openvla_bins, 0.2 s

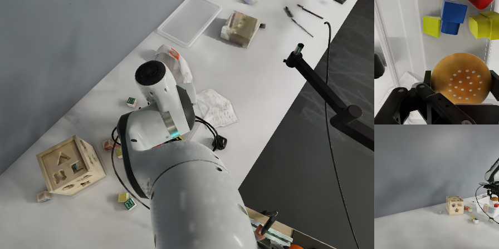R -39 -24 790, 12 26 96, -82 -52 24, 73. Camera 845, 0 -38 -93

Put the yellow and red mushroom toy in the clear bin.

128 134 145 125 126 128 96
